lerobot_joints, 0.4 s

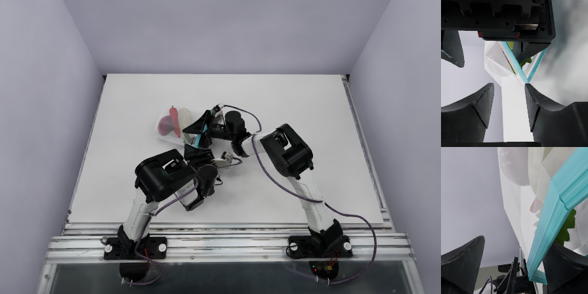R joints 35 140 81 50 -38 84, 399 143 82, 27 95 -13, -2 -13 -99, 69. L joints -51 122 32 76 -60 65, 346 136 58, 98 16 -12, -8 -25 -96, 40. Camera -170 29 967, 50 -1 -86, -1 -100 0
{"right_j1.pos": 35.4, "right_j2.pos": 139.6, "right_j3.pos": 81.4, "right_j4.pos": 49.6, "right_j5.pos": -38.3, "right_j6.pos": 83.6, "right_grip.pos": 78, "left_j1.pos": -51.1, "left_j2.pos": 121.7, "left_j3.pos": 32.4, "left_j4.pos": 75.8, "left_j5.pos": -59.6, "left_j6.pos": 65.1, "left_grip.pos": 45}

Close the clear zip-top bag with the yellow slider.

{"right_j1.pos": 35.4, "right_j2.pos": 139.6, "right_j3.pos": 81.4, "right_j4.pos": 49.6, "right_j5.pos": -38.3, "right_j6.pos": 83.6, "right_grip.pos": 79, "left_j1.pos": -50.9, "left_j2.pos": 123.2, "left_j3.pos": 32.7, "left_j4.pos": 75.8, "left_j5.pos": -58.3, "left_j6.pos": 65.3, "left_grip.pos": 44}
